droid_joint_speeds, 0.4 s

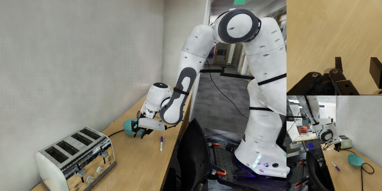R joints 11 27 -7 -137 -4 183 71, 580 44 115, 35 0 -94, 84 45 31, 41. Camera 317 685 621, 32 -88 -34, -94 -34 0

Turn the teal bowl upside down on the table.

[-0.23, 0.04, -0.13, 0.26, 0.41, -0.43, 0.28, 0.53]
